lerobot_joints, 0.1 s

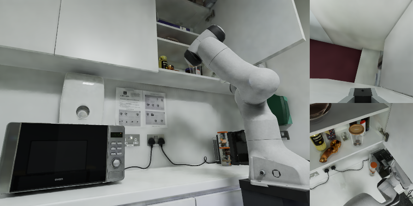R joints 54 34 -109 -138 -136 83 24, 278 -431 656, -3 -38 92, 98 -20 -5, 0. Camera -426 622 145, 88 -40 26, -40 -91 -4
{"j1.pos": 53.9, "j2.pos": 34.4, "j3.pos": -109.1, "j4.pos": -138.0, "j5.pos": -136.4, "j6.pos": 82.6, "j7.pos": 24.3, "grip.pos": 0}

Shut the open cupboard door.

{"j1.pos": 58.8, "j2.pos": 37.9, "j3.pos": -111.8, "j4.pos": -141.3, "j5.pos": -133.9, "j6.pos": 82.7, "j7.pos": 23.5, "grip.pos": 0}
